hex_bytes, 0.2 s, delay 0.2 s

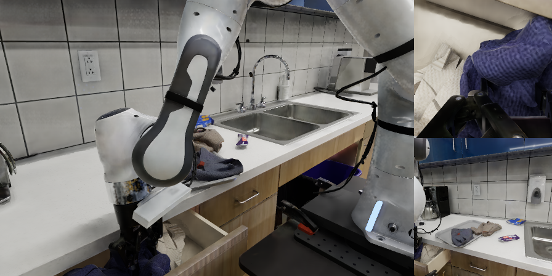R -139 466 490, 12 99 -7, -49 -1 -87, 53. Camera 397, 0 32 95, 100 0 0

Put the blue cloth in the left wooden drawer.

7C67FF85983578A869DAC
